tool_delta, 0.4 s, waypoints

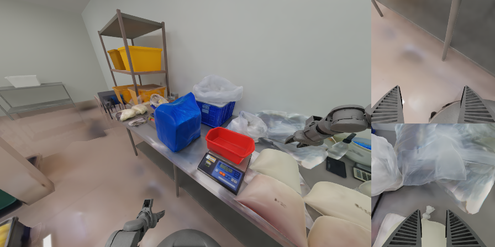R 671 442 498, 29 81 51, 86 2 -52, 50. L -205 849 295, 0 86 51, 100 1 -1, 119. Base. Camera 623, 0 51 86, 100 0 0

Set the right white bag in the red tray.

R495516483503498494501 L500500500 B500500500
